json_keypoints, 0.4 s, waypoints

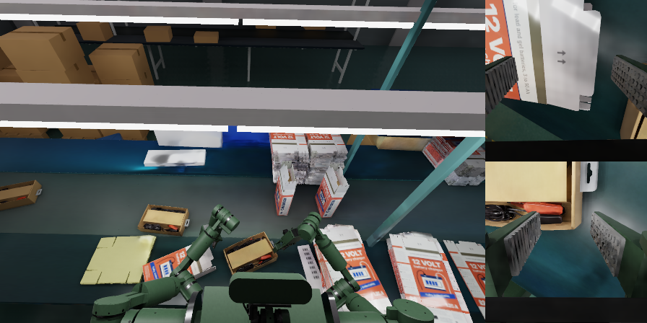R 401 -148 127, 0 31 -95, 40 -87 -28, 49. L 395 244 119, -12 25 -96, 43 -86 -28, 85. Camera -75 57 1292, 69 0 -72, 1 -100 1
{"right": {"points": [400.9, -184.8, 241.6, 387.3, -117.8, 137.1, 415.3, -178.3, 117.7]}, "left": {"points": [409.1, 214.1, 233.8, 417.4, 198.9, 104.0, 372.6, 289.5, 133.1]}}

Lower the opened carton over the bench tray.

{"right": {"points": [403.5, -160.6, 230.1, 394.9, -124.0, 114.3, 412.0, -160.9, 108.7]}, "left": {"points": [402.3, 225.2, 195.7, 410.5, 210.1, 65.8, 365.7, 300.7, 95.1]}}
